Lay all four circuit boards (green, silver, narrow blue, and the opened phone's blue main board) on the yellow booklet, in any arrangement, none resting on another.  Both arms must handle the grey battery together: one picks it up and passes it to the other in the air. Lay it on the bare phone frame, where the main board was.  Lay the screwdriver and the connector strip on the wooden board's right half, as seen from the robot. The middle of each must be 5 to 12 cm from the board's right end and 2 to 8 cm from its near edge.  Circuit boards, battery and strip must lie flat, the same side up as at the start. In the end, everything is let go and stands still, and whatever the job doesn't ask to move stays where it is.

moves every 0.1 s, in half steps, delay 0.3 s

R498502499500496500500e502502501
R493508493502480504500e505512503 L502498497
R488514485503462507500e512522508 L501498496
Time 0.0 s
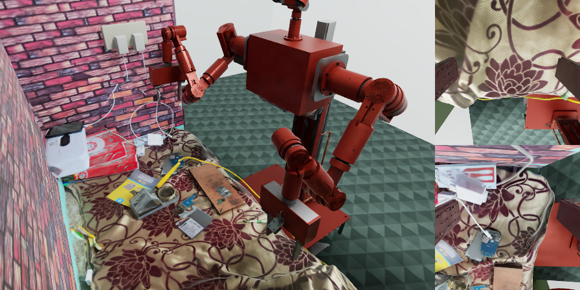C534 R443646555495600500584504554094e477624532 L546671372502600499445502583094e582644393

R486520478503446509500e514532512
R485526473505434511500e519538515
R487532465505424511500e524544518
R495536458505414511500e528548523
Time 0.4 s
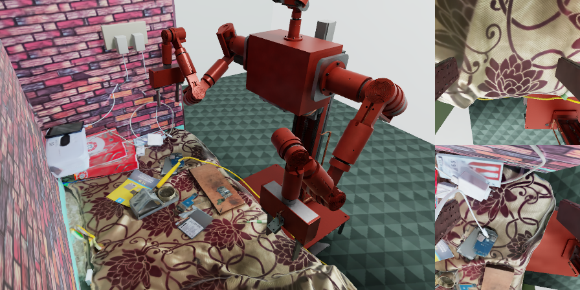C534 R441649552492600500572506569094e478627533 L546671372502600499445502583094e582644393

R504538452505408511500e531548526
R511540447505408511500e533548527
R523542445503408509500e534546528
R533542445503410507500e535542526
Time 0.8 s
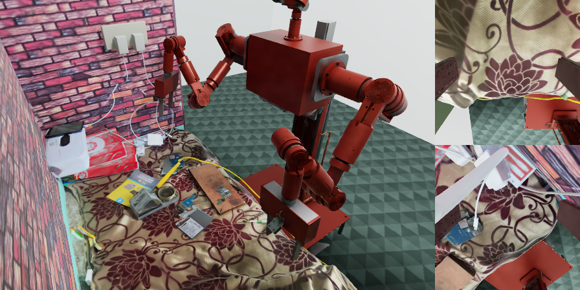C534 R439656544485599496518507598094e483636537 L546671372502600499445502583094e582644393

R538538451501418506500e534536525
R541532458499428504500e529532525
R539526464499440504500e525526520
R532520474498454503500e522518515
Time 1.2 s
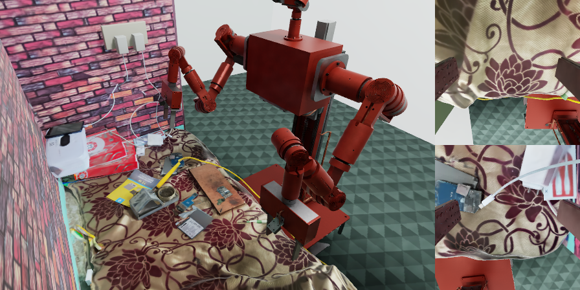C534 R444664533484598487452504587094e490645543 L546671372502600499445502583094e582644393

R519512486499474502500e513510509
R506504494500490500500e505504503
hold
hold
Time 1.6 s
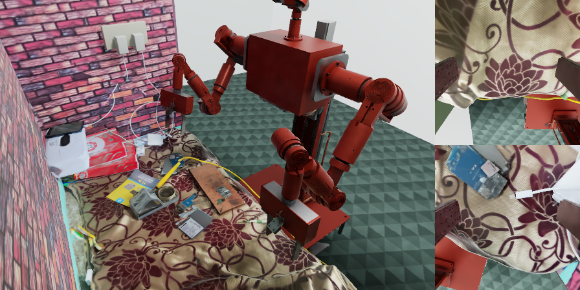C534 R451669526488597480421503562094e495650547 L546671372502600499445502583094e582644393

hold
hold
R500504493501492503500e503502502
R493516481499476504500e502506508
R487528465498454503500e496510517
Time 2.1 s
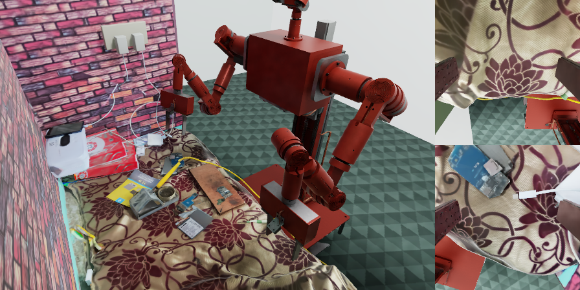C534 R451670526489597480420503560094e495650547 L546671372502600499445502583094e582644393

R489540449495438504500e493512522
R497550440492430504500e495516528
R508554435486430503500e494516530
R516550436481436499500e495514528
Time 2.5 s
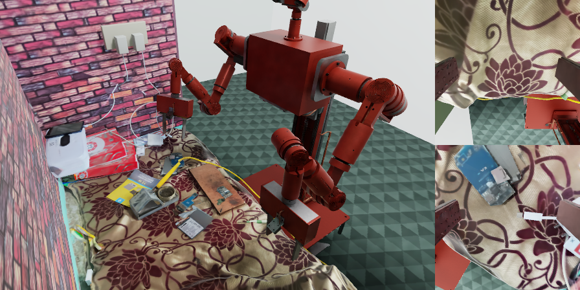C534 R449674520492597476407501537094e495652550 L546671372502600499445502583094e582644393

R521544444482446498500e495512525
R521534459484460499500e495510521
R514518476488478499500e500506514
R506506492496494499500e499502504
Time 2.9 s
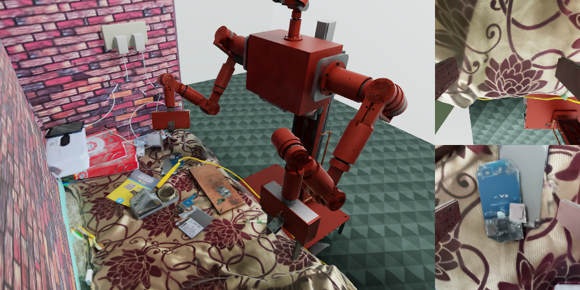C534 R451685506506593465401501487094e494655555 L546671372502600499445502583094e582644393

hold
hold
hold
hold
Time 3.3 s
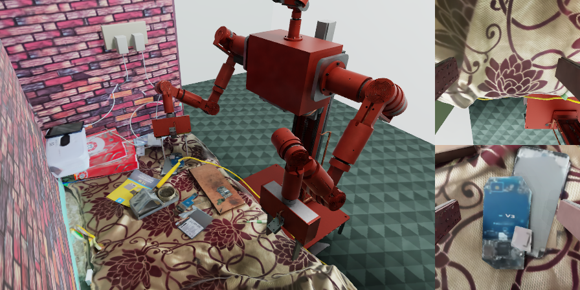C534 R453689501512591460404500473094e494656558 L546671372502600499445502583094e582644393

R500510500e501502503
R501528498e509506508
R503530499e512506508
R502516501e505502503
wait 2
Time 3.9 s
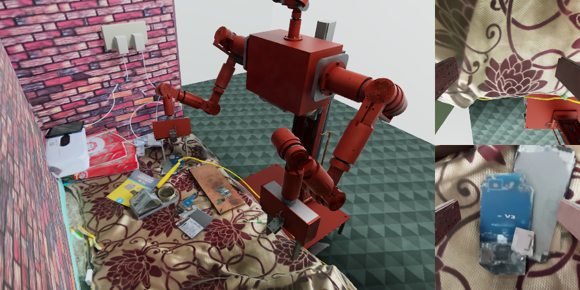C534 R454692501512591460404500473094e495657559 L546671372502600499445502583094e582644393

hold
hold
R500500500501498498484
R501502498501496498484
R500502500500498500494
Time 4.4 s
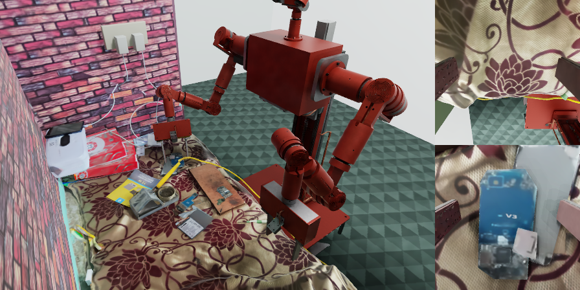C534 R454693501512591460404500473094e495657560 L546671372502600499445502583094e582644393

R502504501
R500504500
R500506500e492504512
R501506498e493504514
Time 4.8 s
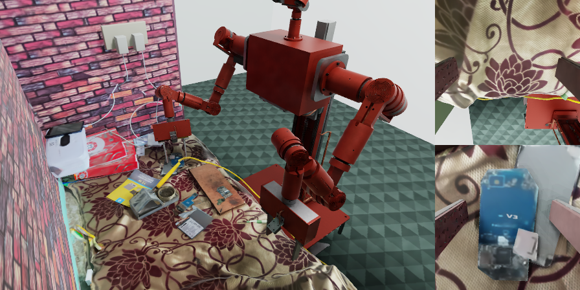C534 R454694501513591460404501472079e495657560 L546671372502600499445502583094e582644393

R500506500
R500506500
R500506500
R500506500
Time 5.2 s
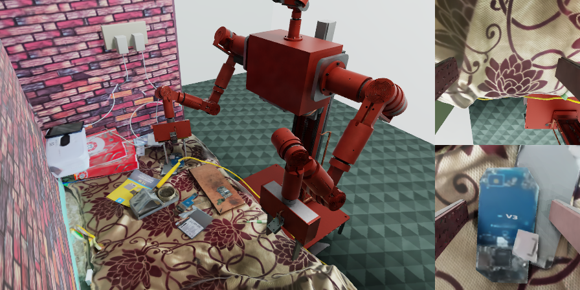C534 R454695501512591460404500471079e494658561 L546671372502600499445502583094e582644393

R502506501
R500500500
hold
hold
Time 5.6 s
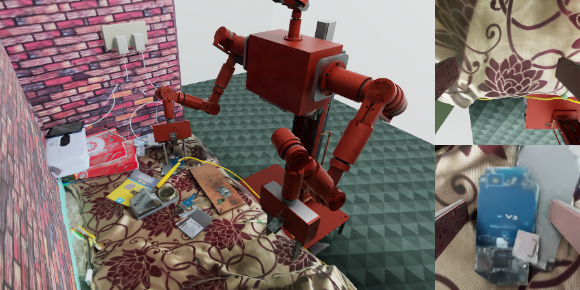C534 R454695501512590459404500471078e494658562 L546671372502600499445502583094e582644393

hold
R502498501
R502492501
R500494500500500500467
R500500500500500500467
R500500500500500500484
R500500500500500500488
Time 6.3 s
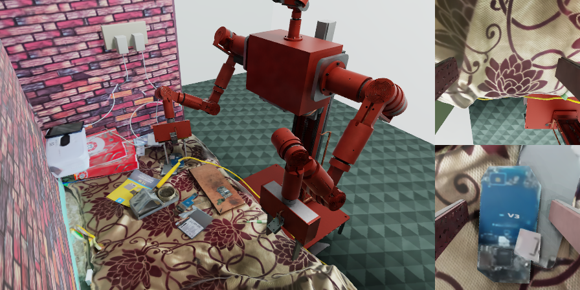C534 R454695501513591460404501471070e494658561 L546671372502600499445502583094e582644393

R500500500500500500488
R501500498500500500488
R500488500
R500476500
R502462479
R502450461
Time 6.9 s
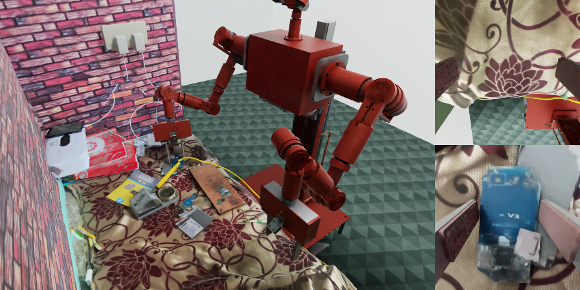C534 R454694501513591460404500471058e494657561 L546671372502600499445502583094e582644393

R503442439
R505438424e469460450
R504434418e466456450
R505436421
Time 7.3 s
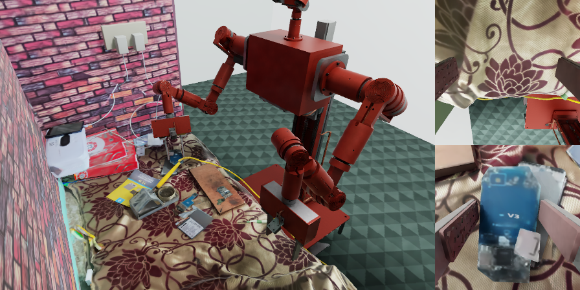C534 R454685495512591460404500471058e491654555 L546671372502600499445502583094e582644393

R506436420
R506436420
R503462453
R501490488e487494501
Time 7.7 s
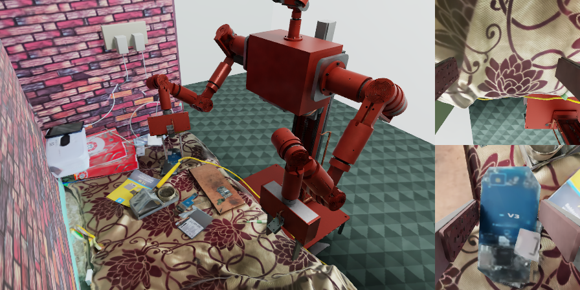C534 R456672479513591460404501471058e485644544 L546671372502600499445502583094e582644393

Re489502509
hold
hold
hold
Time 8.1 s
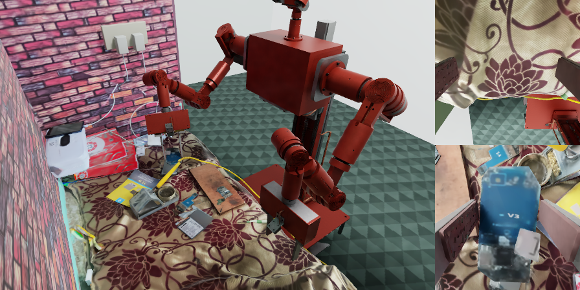C534 R456666470513591460404500471058e483638538 L546671372502600499445502583094e582644393

R491502496500506500490e498498499
R463508487499522497490e501494496
R434518480501542496490e502490489
R409530477501556496490e505486486
R394540482501564496490e505482482
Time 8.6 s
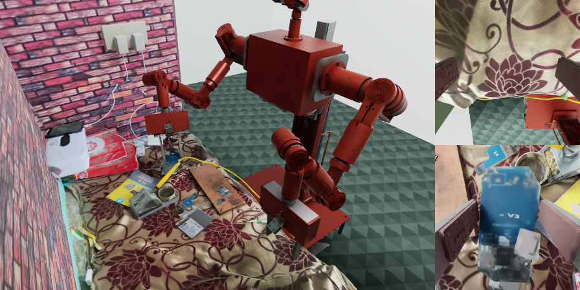C534 R454666470511591460403501475058e482637538 L546671372502600499445502583094e582644393

R391550489502570497490e505480482
R398558494504568498490e506478480
R410560497504560501490e506476480
R427554497502552504490e505478482
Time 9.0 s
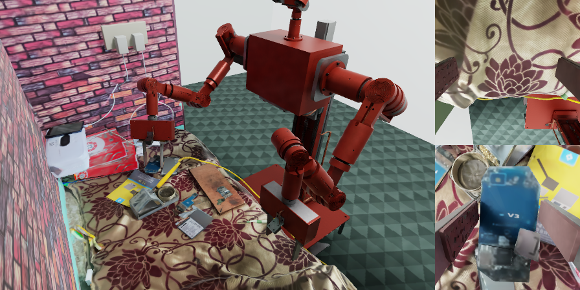C534 R434674466495591459402504520058e483634535 L546671372502600499445502583094e582644393

R446550495501542506490e507482486
R463538490500530507490e506484487
R475524490498520506490e503488492
R487514491499510502490e499492494
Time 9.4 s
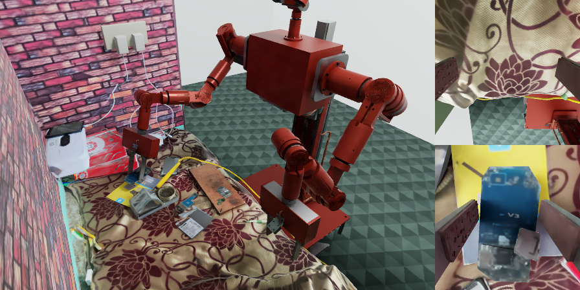C534 R415687465478592467421502561058e484630531 L546671372502600499445502583094e582644393

R495504497e498494499
hold
hold
hold
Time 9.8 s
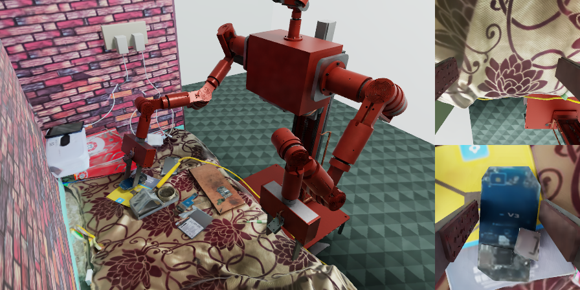C534 R411692463471591470429500570058e485627530 L546671372502600499445502583094e582644393

hold
R498512503
R495522504500498500490
R497518505
R498512503
R500514500e489516517
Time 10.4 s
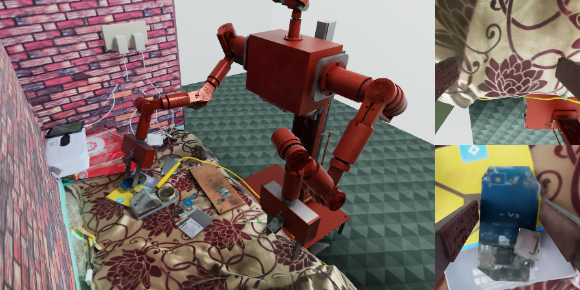C534 R410693463471591470429500570058e484627530 L546671372502600499445502583094e582644393

R500508500500498500514e488514514
R498502503501498503507
hold
hold
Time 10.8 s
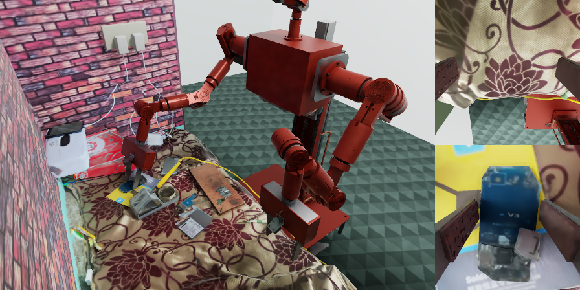C534 R410696463471591469428501570062e483629532 L546671372502600499445502583094e582644393

hold
hold
hold
R500488500
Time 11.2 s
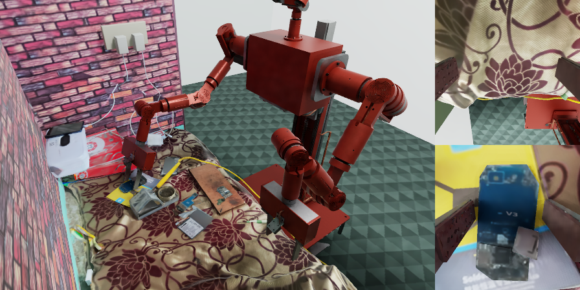C534 R410696464471591469429500570065e483630532 L546671372502600499445502583094e582644393

R500476500
R501456498501500498486
R500436500500500500486e487490498
R498460499499500502495e491498503
R500492500
hold
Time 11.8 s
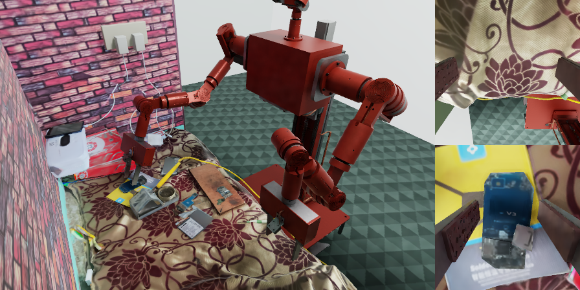C534 R410689464471591470428500570054e483628531 L546671372502600499445502583094e582644393

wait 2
R498500503e498502503
R492502512496502502500e499516512
R485504522492502504500e505536525
R487504530490500508500e510550536
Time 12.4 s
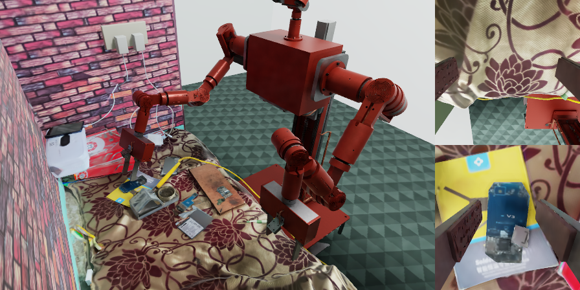C534 R410685464470590470428500569052e482629532 L546671372502600499445502583094e582644393

R499500531489496512500e515562549
R519498525488488514500e520570559
R546496514488480514500e526572568
R580496503488472514500e533572576
